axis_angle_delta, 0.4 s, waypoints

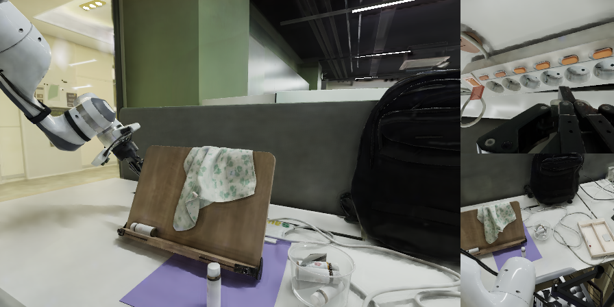R 705 302 111, 39 -43 -82, 42 87 -25, 0. Camera 82 -327 316, 89 44 -12, 45 -89 1

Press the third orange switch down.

position: 0.2 0.1 0.1; rotation: -0.07 0.25 0.96 0.9; gripper: 0.1
